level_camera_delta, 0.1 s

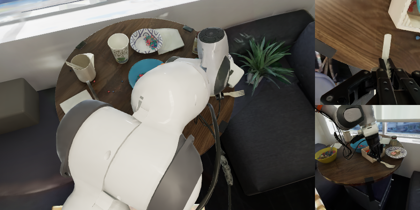R 236 799 452, 28 96 2, -5 -1 100, 9. Camera 861, 0 89 45, 100 0 0

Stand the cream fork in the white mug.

R495491491499497502491
